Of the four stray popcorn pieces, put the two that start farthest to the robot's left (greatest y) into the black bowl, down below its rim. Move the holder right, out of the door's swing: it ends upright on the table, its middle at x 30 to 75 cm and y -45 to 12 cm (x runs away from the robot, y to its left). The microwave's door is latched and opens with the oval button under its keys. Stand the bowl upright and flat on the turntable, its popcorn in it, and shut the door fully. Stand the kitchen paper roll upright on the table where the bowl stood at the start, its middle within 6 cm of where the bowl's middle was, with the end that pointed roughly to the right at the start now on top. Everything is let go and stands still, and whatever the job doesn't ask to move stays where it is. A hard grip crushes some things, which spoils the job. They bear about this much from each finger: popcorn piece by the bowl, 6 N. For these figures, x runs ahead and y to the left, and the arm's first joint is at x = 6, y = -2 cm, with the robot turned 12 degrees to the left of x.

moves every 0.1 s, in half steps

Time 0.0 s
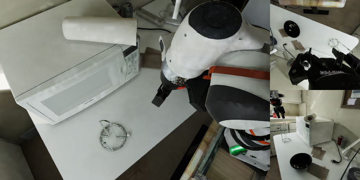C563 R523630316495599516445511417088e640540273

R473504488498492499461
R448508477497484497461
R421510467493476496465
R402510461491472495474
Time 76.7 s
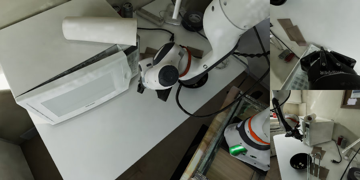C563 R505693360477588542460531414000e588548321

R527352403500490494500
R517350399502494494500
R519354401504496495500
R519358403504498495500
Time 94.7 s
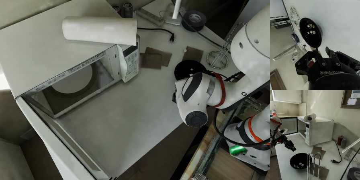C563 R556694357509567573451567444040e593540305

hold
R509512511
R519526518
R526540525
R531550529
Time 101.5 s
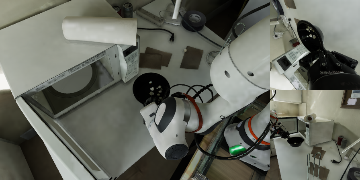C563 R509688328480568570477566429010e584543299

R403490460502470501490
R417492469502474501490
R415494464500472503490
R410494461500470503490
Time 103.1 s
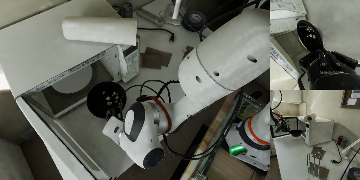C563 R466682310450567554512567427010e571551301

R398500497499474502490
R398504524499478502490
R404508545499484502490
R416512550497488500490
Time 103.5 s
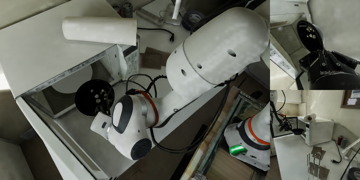C563 R454682314446567551517568428010e567555304

R420512558496490502490
R420512561496490502490
R425510557497490503490
R424510559497490503490
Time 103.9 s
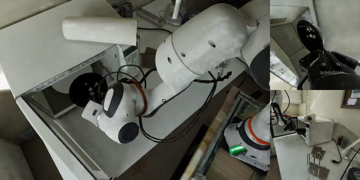C563 R446683324446568550517567428010e563560309

R423510560497492503490
R424510556497492503490
R422510558497492503490
R421512562499492502490
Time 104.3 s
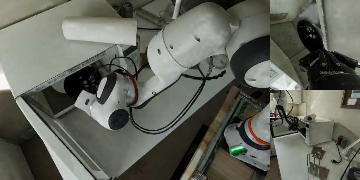C563 R438683334446567550518568428010e559565314

R425510557499492502490
R424514559496494502490
R425514557496494502490
R440512540496494502490
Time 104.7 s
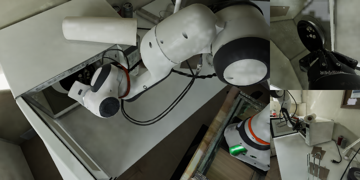C563 R430685344445567550518568429010e555572318

R442514537496494502490
R446514533496494502490
R447512529496496502490
R452512525496496502490
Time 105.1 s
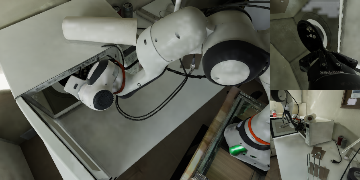C563 R425686350446568550519568429010e553578321

R456514521496494505490
R460514516496494505490
R464512514497494503490
R468508510497494503490
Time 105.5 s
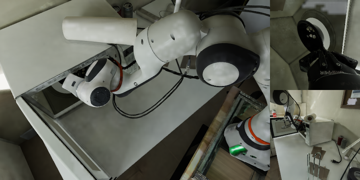C563 R422688354446567550519568429010e551582322

R472510505497494503490
R475512502497496503490
R477516502497496503490
R479514500497496503490
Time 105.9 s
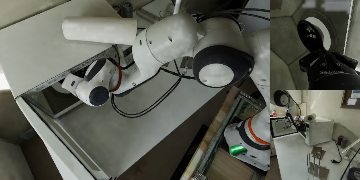C563 R420691355446568550518567429010e550584323

R481508497497494503490
R481502497497494503490
R483498496497494503490
R485498496497494503490
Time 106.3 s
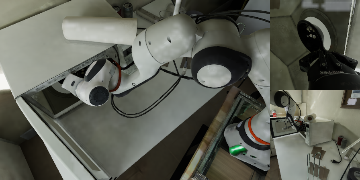C563 R420691355445568549519567428010e550585323

R485498496
R487498497
R490500499
R493500502
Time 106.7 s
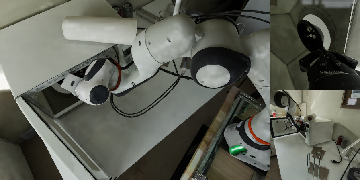C563 R419691354444568547520566428010e550586323

R495500503
R495500503
R496500505
R496500505
R496500505
R496500505
R496500505
R496500505
R495500506
R495500506502502501525
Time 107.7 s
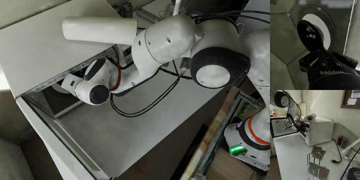C563 R419691354444568547520566428010e550586323

R496500507502502501525
R496500507502502501524
R496500507502502501515
R496500507502502501506
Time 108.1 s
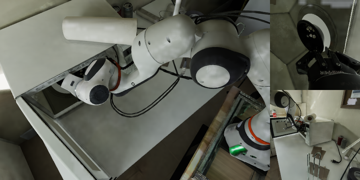C563 R418691354443568547520566428035e550586323

R496500507
R496500507
R498500509
R498500509
R499498507
R499498507
R499500507
R502484494
R507470480
R515456460
R526444441
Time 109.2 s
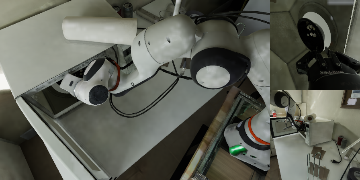C563 R417689352442567546520567428035e550585322

R547444422
R571450410
R588456409501506496500
R598454410501508496500
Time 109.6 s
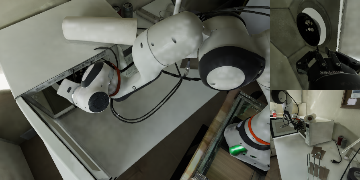C563 R419683341441567545520566428035e552578318

R602452413501512496500
R605450416501514496500
R614436408494522495500
R624426400488530492500
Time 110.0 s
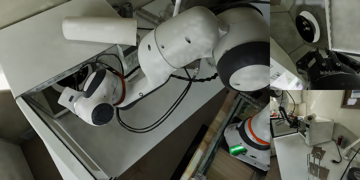C563 R425677329443569545517563425035e556569313

R609438427491526492500
R615432427491530492500
R620430423486534491500
R619436425485534490500
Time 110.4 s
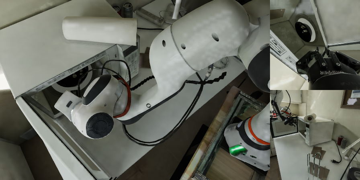C563 R433667317450574545506555417035e563560308

R615438429488532490500
R600460456496522489500
R586482479502514488500
R575500495506508490500
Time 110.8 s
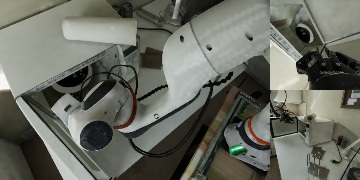C563 R438659310454577545499550414035e568554304

R567510502506506490500
R562510500506504490500
R560506501505504491500
R554504498505504491500
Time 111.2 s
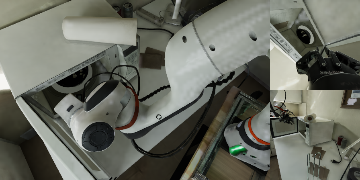C563 R441660310456577547498551414035e569553304

R545504496504502493500
R535508496
R522510495
R510510498
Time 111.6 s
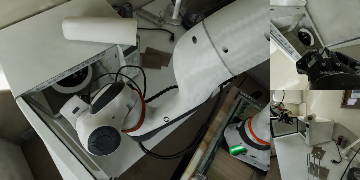C563 R446660310459577548499553415035e572550302

R500508500
R494504500
R492502501
R492502501
R492502501
R492502501
R492502501
R491502498
R491502498
R491502498
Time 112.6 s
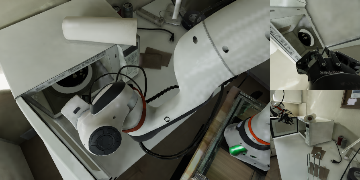C563 R447660310459577548499553415035e572550302

R493504499
R496504499
R497504497
hold
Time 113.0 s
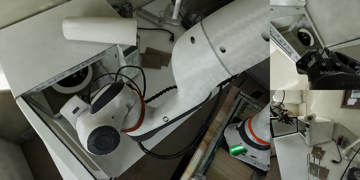C563 R446661310459578548499552415035e571551303

hold
hold
hold
hold
R505470488494508500465
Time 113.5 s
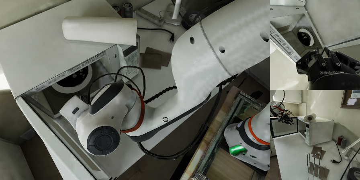C563 R446661310459578548499552415033e572551302

R507440477490516499465
R512404458483528499469
R517378446480536496478
R519376435478542495488
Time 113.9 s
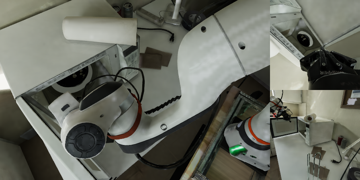C563 R446649303466584544487542410001e574549300

R518384429478542495500
R515406421477544496500
R509426416475544495500
R501446412475546495500
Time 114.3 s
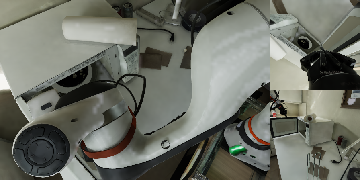C563 R448634290477590537471530409000e576547297

R495460410475548495500
R491480427483538496500
R487488426483538496500
R485490422480542496500
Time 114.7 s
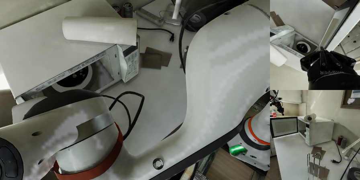C563 R447629279484594531456521413000e571550295

R487490432483538496500
R487486423481540494500
R487484416478542495500
R489488433484536497500
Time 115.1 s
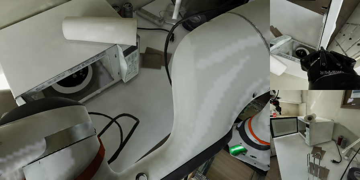C563 R446628269490597523444514418000e566554293

R490496431483540496500
R493502431481544494500
R494514430477550493500
R496522431474552494500
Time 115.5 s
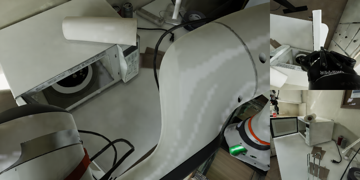C563 R445628258496599511429505429000e561559291

R498538441477550493500
R500548448480546493500
R500568463487534497500
R498582477493524499500
